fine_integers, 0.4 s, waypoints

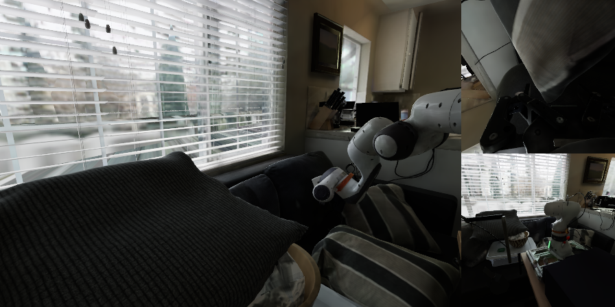R 625 -567 -120, 21 -91 -36, 18 40 -90, 87. Camera 217 695 376, 66 -72 -20, -74 -67 -2
62476,-56662,-11991,501,23764,-15870,8680

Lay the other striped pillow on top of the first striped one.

62073,-57860,-13374,376,23686,-15672,8680
